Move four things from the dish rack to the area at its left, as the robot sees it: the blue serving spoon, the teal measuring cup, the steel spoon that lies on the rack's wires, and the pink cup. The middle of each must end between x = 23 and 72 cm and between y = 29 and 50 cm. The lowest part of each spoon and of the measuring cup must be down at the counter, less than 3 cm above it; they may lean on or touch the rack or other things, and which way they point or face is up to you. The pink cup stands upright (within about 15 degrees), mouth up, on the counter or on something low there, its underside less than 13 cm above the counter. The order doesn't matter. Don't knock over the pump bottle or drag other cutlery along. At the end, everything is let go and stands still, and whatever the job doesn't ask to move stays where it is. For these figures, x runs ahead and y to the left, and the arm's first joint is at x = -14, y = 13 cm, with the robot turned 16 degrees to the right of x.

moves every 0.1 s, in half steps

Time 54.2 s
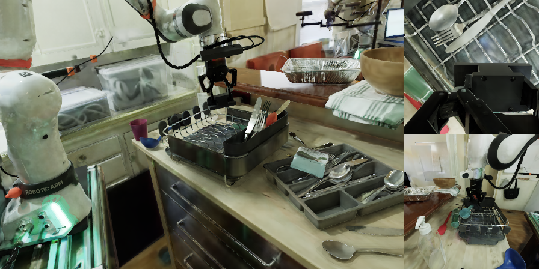C525 R513573472508599488401506488055e424457412

R462488559509548498490
R462486562510552499490
R462486562510554499490
R462486562511554500490
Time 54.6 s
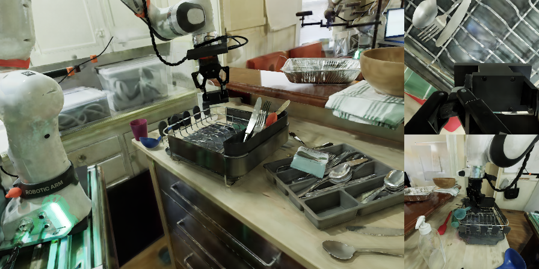C525 R508572480508599489401509513055e422457414

R462488562511554500490
R462488562511554500490
R462488562511554500490
R462488565511554500490
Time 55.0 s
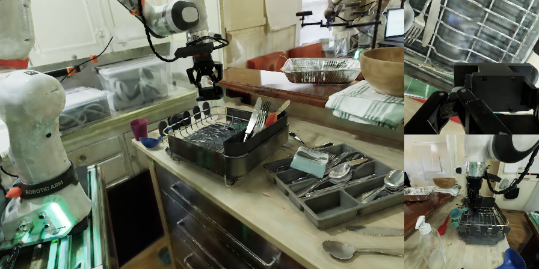C525 R502570488507599492409510539055e420457415

R462488565510556502490
R462490565508556500490
R462492565508554500490
R463496566508554500490
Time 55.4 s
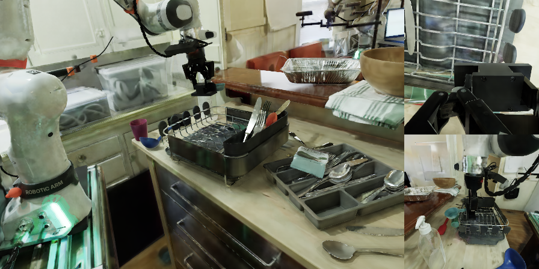C525 R496567497507600494423509563055e418457416

R465502565510554502490
R466506567510554502490
R469514567508554500490
R472522570508554500490
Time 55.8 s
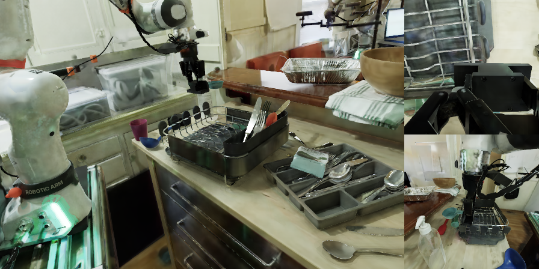C525 R490567504507600497443507582055e416458418

R473536571508554500490
R474546573510554499490
R481568571510552499490
R486584570510550496490
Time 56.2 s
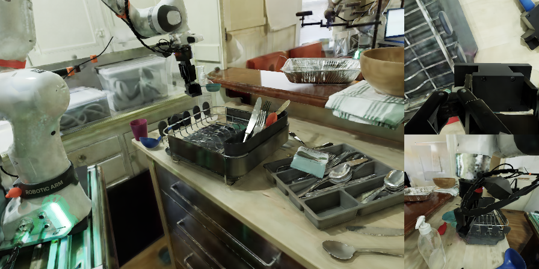C525 R484572512507600498466505594055e416460423

R493580561509540498490
R499588552509532498490
R504594545507526499490
R507600543507524499490
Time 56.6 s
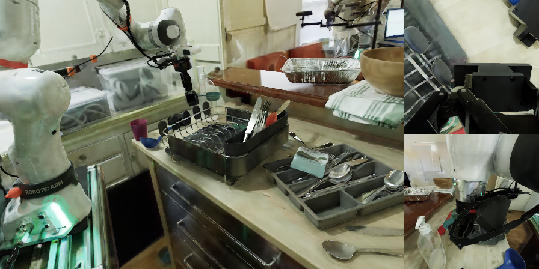C525 R482583517508600498482503598055e416465430

R508580536506518500490
R507584534506514500490
R507590534507514499490
R506594533508514500490
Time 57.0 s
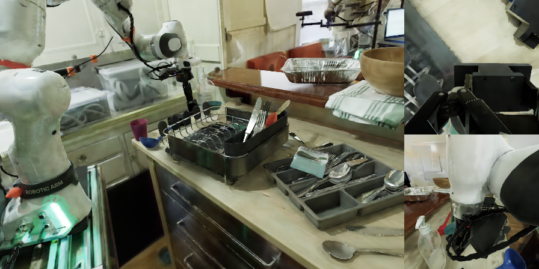C525 R482594519509600498489503599055e417470435

R506582530506510500490
R506576527506508500490
R508568523506506500490
R508562523507504502490
